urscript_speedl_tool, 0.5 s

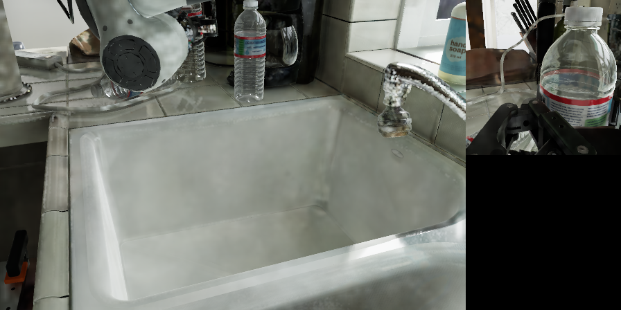R -88 145 830, 8 3 100, 100 -4 -8, 60. Camera 309, 0 46 89, 100 0 0

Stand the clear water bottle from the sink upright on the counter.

speedl(in_tool([-0.036, -0.007, 0.038, 0.00, 0.01, 0.00]), a=5)
rq_move(197)
